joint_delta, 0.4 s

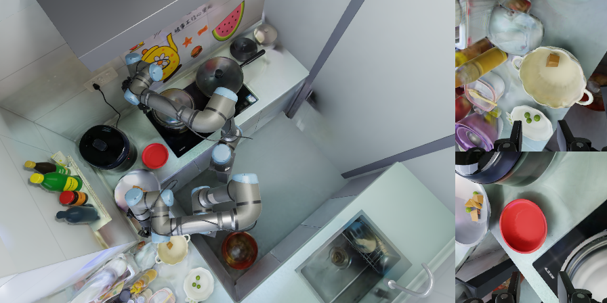R joints -103 -98 -81 -103 117 -23, 483 -332 349, -6 47 -88, 11 -87 -47, 40. L joints -69 -55 -121 -96 123 36, 221 307 328, -20 49 -85, -32 -85 -42, 37. Camera -124 130 1582, 6 -26 -96, -97 -24 0

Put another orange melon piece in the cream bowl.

R500500500500500500501 L489473500532480491501
